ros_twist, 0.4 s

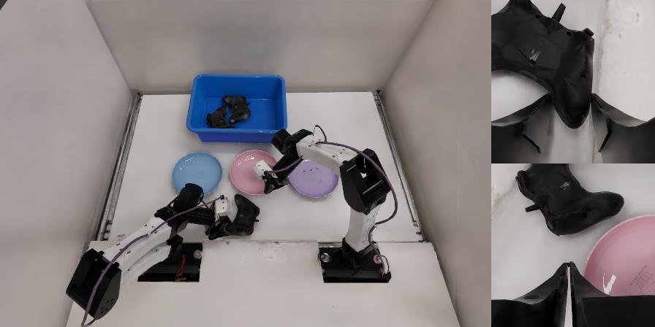R 206 -14 86, -51 64 -58, 81 59 -6, 2. L 91 115 38, 1 -88 -48, -97 -13 21, 46. Camera -175 39 967, 49 2 -87, 3 -100 -1

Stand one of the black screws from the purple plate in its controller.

right_twist: {linear: {x: 0.019, y: 0.081, z: -0.070}, angular: {x: 0.47, y: 0.34, z: 0.16}}
right_gripper: {position: 0.000}
left_twist: {linear: {x: 0.000, y: 0.000, z: 0.000}, angular: {x: 0.00, y: 0.00, z: 0.00}}
left_gripper: {position: 0.043}
